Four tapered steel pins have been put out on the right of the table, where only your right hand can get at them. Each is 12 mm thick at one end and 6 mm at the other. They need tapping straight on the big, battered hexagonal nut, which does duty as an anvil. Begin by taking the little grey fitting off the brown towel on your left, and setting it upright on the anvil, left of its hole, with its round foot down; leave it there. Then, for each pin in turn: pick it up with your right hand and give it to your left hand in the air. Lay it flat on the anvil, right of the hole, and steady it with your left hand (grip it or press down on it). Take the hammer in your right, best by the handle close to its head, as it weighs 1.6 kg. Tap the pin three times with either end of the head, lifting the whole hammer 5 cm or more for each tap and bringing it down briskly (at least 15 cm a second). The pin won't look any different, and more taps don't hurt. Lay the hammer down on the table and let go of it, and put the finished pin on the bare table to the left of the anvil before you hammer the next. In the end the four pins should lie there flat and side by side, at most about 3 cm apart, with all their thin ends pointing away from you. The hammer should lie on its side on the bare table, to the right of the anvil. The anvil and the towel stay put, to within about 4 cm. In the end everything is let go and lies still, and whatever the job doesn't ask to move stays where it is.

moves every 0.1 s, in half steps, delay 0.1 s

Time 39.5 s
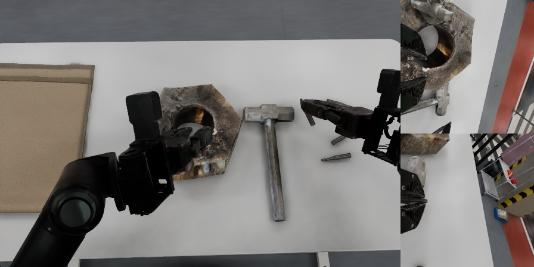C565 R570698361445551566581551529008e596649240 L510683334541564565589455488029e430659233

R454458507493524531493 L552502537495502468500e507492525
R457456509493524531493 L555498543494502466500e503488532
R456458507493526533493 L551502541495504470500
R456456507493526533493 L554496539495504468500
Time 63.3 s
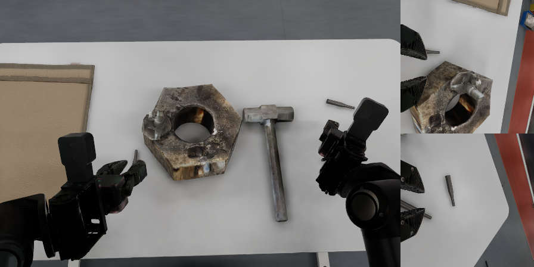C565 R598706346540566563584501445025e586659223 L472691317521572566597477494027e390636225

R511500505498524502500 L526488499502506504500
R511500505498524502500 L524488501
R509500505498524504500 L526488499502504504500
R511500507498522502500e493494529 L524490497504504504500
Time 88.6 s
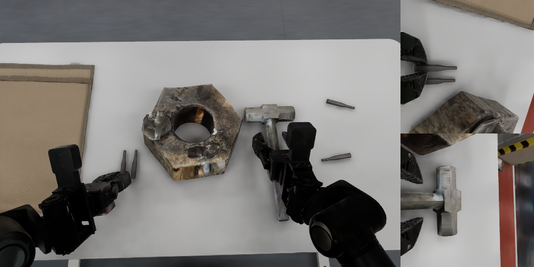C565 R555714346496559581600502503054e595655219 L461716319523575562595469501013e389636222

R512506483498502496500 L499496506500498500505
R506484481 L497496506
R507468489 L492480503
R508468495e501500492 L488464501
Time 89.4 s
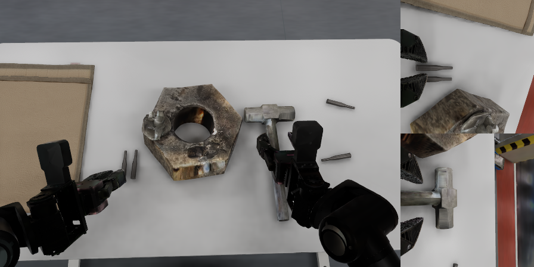C565 R556704342496560580600502503054e597654217 L458706317523576561595470502018e385630221

R526482497 L496466504
R514494501 L501480508
R506504497 L503488508
R506504497 L503488508
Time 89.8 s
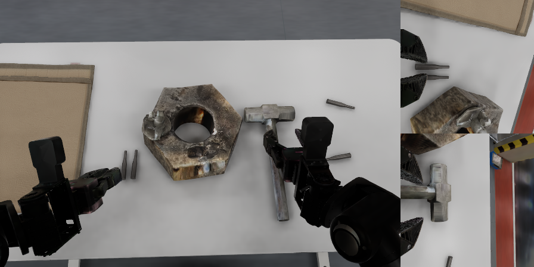C565 R559702342497559580600501503054e599653216 L458703316523576561595470502018e383628221

R506504497 L503488510
R506502497 L501488510
R506502499 L501490508
L501492506
L500496504
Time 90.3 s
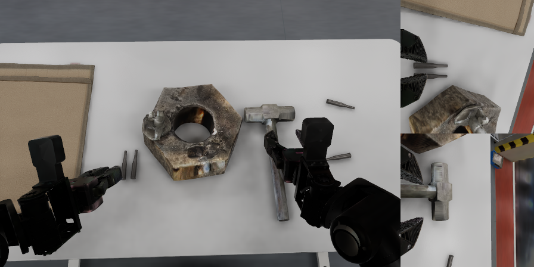C565 R559702342497560580600501503054e599653216 L458702317523575561595469502018e383628221

hold
hold
hold
R514500495498494498480 L500496500502500500510
R527500489498488498480 L500492498502502500510
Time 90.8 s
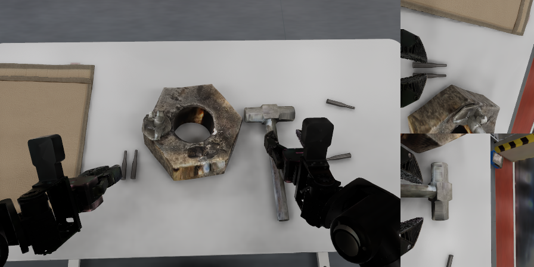C565 R560703341496560580600500504050e602651215 L458701318523575562595469502020e383627221

R549496485498480498483 L501484492502504502508
R560498478498472498493 L501476490502504504500
R572496476498470496500 L511478491502504504500
R572500474496470496500 L517480492502504504500
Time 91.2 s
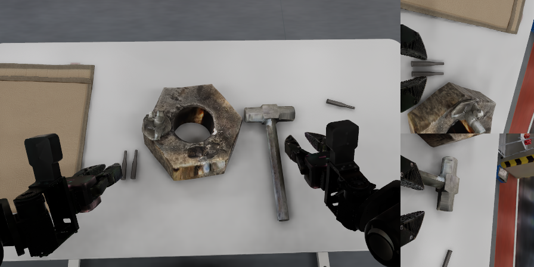C565 R570702338482562577597499523034e614642213 L458697317523574563596471500028e382626221

R572504474496472496500 L528484497502504504500
R572508474498472496500 L532486499504504504500
R560516478496470496500 L536488498504504504500
R552522480496470496500 L536490498502504504500
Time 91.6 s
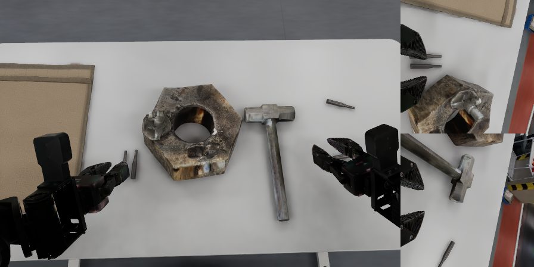C565 R583703333467564570590498544034e624630211 L463694317521573565597474497028e384628222

R533516486496470496500 L536488500502506504500
R519514492496472496500 L534488500504506504500
R510506499498470498500 L534488500505504506500
R510506497496470498500 L536490498502504504500
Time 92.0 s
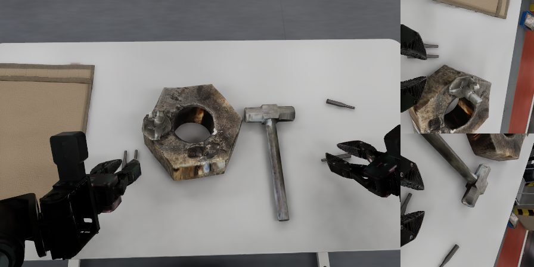C565 R587705331454566559578498563034e626625215 L470691317521572566597478494028e387632225

R514506497496470496500 L536488498502506504500
R512504499498470496500 L532488501504506504500
R508504501498484498500 L522492500
R504502502498486500500 L520496498500502502500
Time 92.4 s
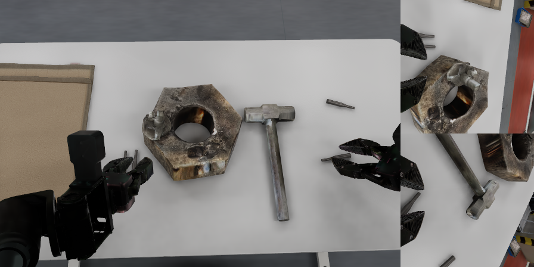C565 R590706330446569548565498576034e626625220 L476688318522570568597479491028e391636228

R500502496498480500500 L520496498500502504500
R506504499500482500500 L522494498
R502502500500490500500 L512498499502502502500
R502504500498488500500 L512498499
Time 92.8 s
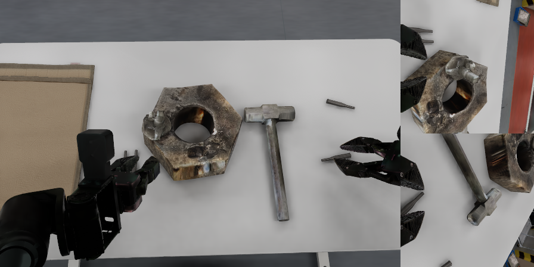C565 R591707329441569541556498583034e624626224 L478687318521570568598481490028e393638230

R502502498498482498500 L516498496500504502500
R504504500498482498500 L518496496
R502502500498488500500 L512498497
R500502500498490500500 L510502497500502502500
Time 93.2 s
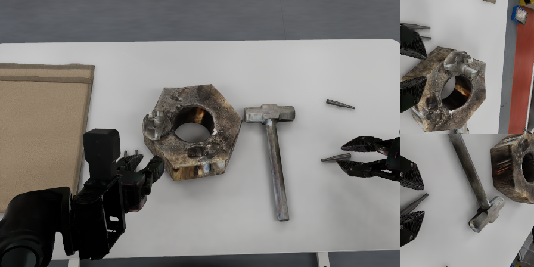C565 R592707328437571533546499589034e623628228 L481686318521570568598482489028e394639231

R500502500498486500500 L508502497
R498500500500490500500 L506502497
hold
L502502498
